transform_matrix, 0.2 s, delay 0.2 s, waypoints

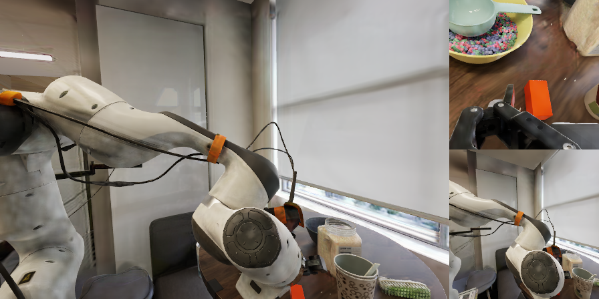R 517 -201 96, 64 44 -63, 71 -65 27, 89. Camera 165 -553 434, 44 90 -7, 90 -44 -3
matrix: 0.290 0.708 0.644 0.517 0.616 -0.653 0.440 -0.201 0.732 0.270 -0.625 0.096; gripper: 0.089

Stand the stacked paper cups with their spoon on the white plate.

matrix: 0.333 0.607 0.722 0.536 0.433 -0.778 0.455 -0.262 0.838 0.161 -0.522 0.090; gripper: 0.088
